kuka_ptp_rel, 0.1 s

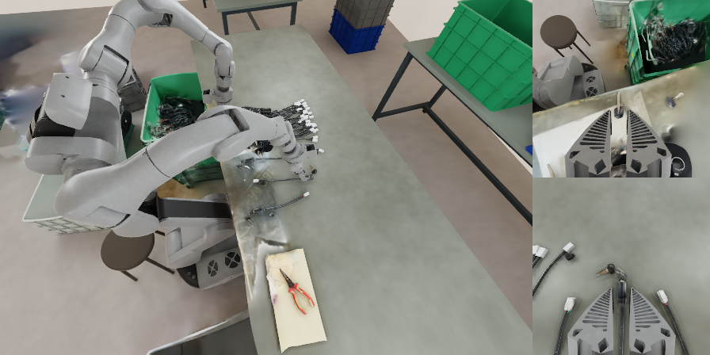R joints 39 11 -157 -69 -162 -9 -32, 639 -24 30, 37 -7 -93, -18 -98 0, 36. L joints -55 62 158 -100 58 -61 -16, 329 408 30, -17 5 -98, 26 96 0, 35. Camera 302 -506 949, 15 49 -86, 96 -29 1

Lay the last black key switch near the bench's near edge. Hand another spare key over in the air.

R: PTP_REL {A1 -0.37, A2 0.04, A3 -0.08, A4 0.51, A5 -0.10, A6 -0.18, A7 0.01}
R: GRIP(37.0)
L: PTP_REL {A1 0.21, A2 0.08, A3 0.00, A4 -0.01, A5 0.12, A6 0.21, A7 0.00}
L: GRIP(35.9)
